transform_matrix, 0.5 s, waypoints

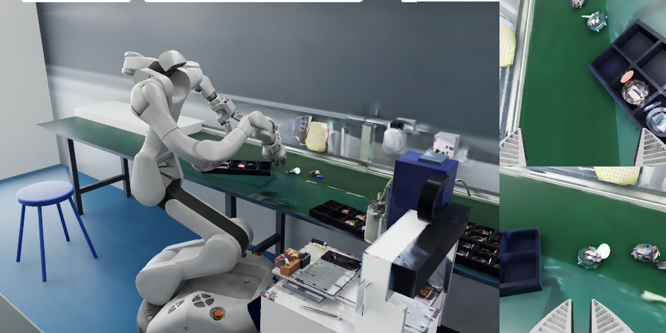R 381 298 98, 0 72 -70, 100 3 3, 17. L 115 504 163, 54 28 -79, -31 -81 -50, 119. Camera 921 -1608 806, -32 88 -34, 94 34 0
right matrix: -0.044 0.999 -0.001 0.381 0.695 0.031 0.719 0.298 0.718 0.031 -0.696 0.098; gripper: 0.017
left matrix: 0.779 -0.311 0.544 0.115 -0.518 -0.808 0.280 0.504 0.353 -0.500 -0.791 0.163; gripper: 0.119

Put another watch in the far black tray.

right matrix: 0.071 0.975 0.210 0.534 0.699 -0.199 0.687 0.157 0.712 0.098 -0.695 0.088; gripper: 0.022
left matrix: 0.779 -0.310 0.545 0.115 -0.518 -0.808 0.280 0.504 0.354 -0.501 -0.790 0.163
